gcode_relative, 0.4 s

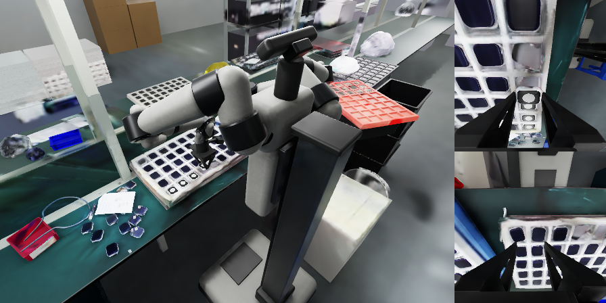R 301 -157 117, -1 2 -100, 0 100 2, 49. L 310 39 86, -1 0 -100, -100 0 1, 43. Camera -308 476 791, 56 -52 -64, -68 -73 0

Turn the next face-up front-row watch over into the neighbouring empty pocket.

T1 G91 G1 X0.5 Y0.5 Z0.6 A-0.3 B0.0 C0.1 S50.0
T2 G91 G1 X-0.3 Y-0.6 Z1.0 A0.1 B0.2 C-0.1 S0.0
